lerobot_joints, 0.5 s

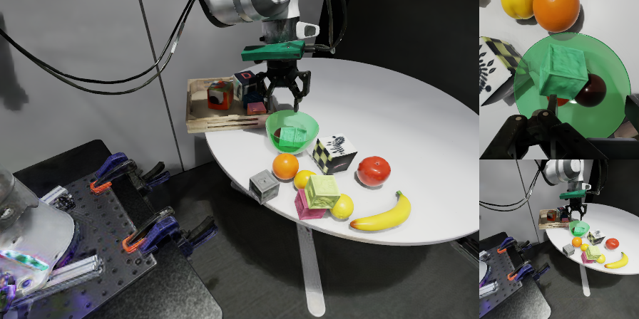R joints 17 34 -18 -107 -8 136 -13, 619 -49 127, -6 -27 -96, -36 90 -23, 71. Camera 155 -388 493, 47 53 -71, 75 -66 0
{"j1.pos": 16.5, "j2.pos": 34.5, "j3.pos": -17.8, "j4.pos": -107.3, "j5.pos": -8.0, "j6.pos": 136.1, "j7.pos": -12.7, "grip.pos": 81}

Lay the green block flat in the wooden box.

{"j1.pos": 18.0, "j2.pos": 35.4, "j3.pos": -20.5, "j4.pos": -104.7, "j5.pos": -8.7, "j6.pos": 131.6, "j7.pos": -5.4, "grip.pos": 87}
